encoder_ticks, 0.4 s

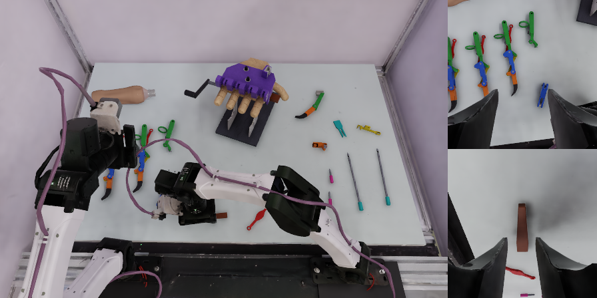R joints 70 132 107 -66 -1 -26, 152 75 24, 0 0 -100, 99 12 0, 33. L joints -6 46 61 -49 0 0, 239 282 265, 82 -10 -56, -11 -99 2, 59. Camera -174 18 958, 51 2 -86, 2 -100 -1
2847,3546,3266,1302,2041,1748,33,1985,2576,2745,1491,2053,2049,59

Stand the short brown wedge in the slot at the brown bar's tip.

2846,3553,3251,1323,2039,1748,34,1985,2576,2745,1491,2053,2049,60
